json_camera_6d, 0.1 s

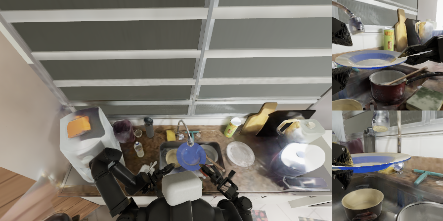R 257 414 1123, -62 -43 65, 16 75 64, 4. L 54 402 1078, 81 -28 52, -18 72 67, 35. Camera 1378, -2 -63 -77
{"right": {"position": [0.257, 0.414, 1.123], "rotation": [0.766, -0.501, 0.402, 0.156, 0.752, 0.640], "gripper": 0.004}, "left": {"position": [0.054, 0.402, 1.078], "rotation": [0.561, 0.634, -0.533, -0.178, 0.721, 0.670], "gripper": 0.035}}

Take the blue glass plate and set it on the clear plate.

{"right": {"position": [0.276, 0.407, 1.130], "rotation": [0.804, -0.458, 0.380, 0.137, 0.763, 0.631], "gripper": 0.000}, "left": {"position": [0.053, 0.402, 1.078], "rotation": [0.562, 0.632, -0.533, -0.177, 0.721, 0.669], "gripper": 0.036}}
